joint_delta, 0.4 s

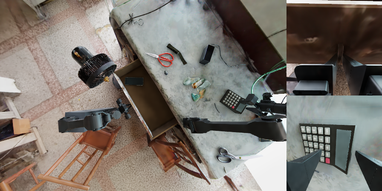R joints -75 124 100 -72 -8 -39, 125 -769 298, 10 14 -99, -58 -79 -17, 71. L joints -80 155 37 83 -18 -12, 118 27 90, 43 -72 -54, -85 -52 1, 6. Camera 133 -78 937, 8 -1 -100, 1 -100 1

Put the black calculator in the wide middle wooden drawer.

R504509456552499506501 L501501499497502500494
